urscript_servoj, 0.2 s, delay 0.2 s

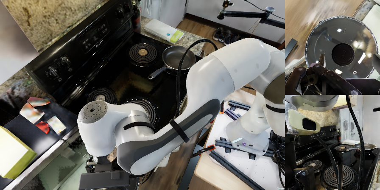R joints 27 28 24 -87 6 118 102, 446 553 211, -16 25 -95, 82 57 2, 82. Camera 312 557 882, 27 -46 -85, -86 -51 0
servoj([0.4744, 0.4895, 0.4129, -1.5176, 0.0979, 2.0601, 1.7737])
rq_move(19)

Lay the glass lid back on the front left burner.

servoj([0.4794, 0.5158, 0.4019, -1.6522, 0.0889, 2.2502, 1.7458])
rq_move(38)
